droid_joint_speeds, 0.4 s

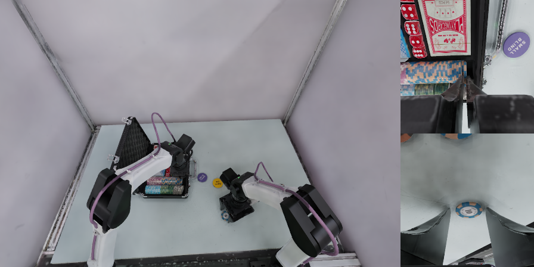R joints 30 95 50 -46 0 95, 210 -147 13, 0 0 -100, -91 -41 1, 54. L joints -36 121 98 -50 -9 -32, 370 47 68, 33 -5 -94, -5 -100 3, 3. Camera -79 -14 869, 66 -3 -75, -5 -100 0

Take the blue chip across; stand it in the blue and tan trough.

[0.00, 0.00, 0.00, 0.00, 0.00, 0.00, 0.66, 0.00, 0.00, 0.00, 0.00, 0.00, 0.00, 0.79]
